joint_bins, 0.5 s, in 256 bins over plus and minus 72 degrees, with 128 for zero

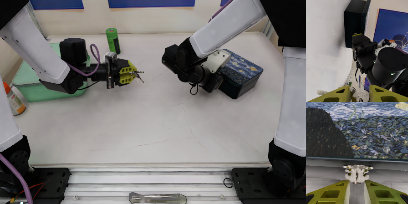R joints 36 112 60 -36 55 87, 344 -226 46, 49 -65 -58, -79 -61 1, 12. L joints -16 111 35 59 60 -82, 326 56 100, 22 -96 -17, 17 -13 98, 16. Camera -150 -21 477, 67 2 -74, 1 -100 -3

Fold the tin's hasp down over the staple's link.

128 128 128 128 128 128 33 128 128 128 128 128 128 0
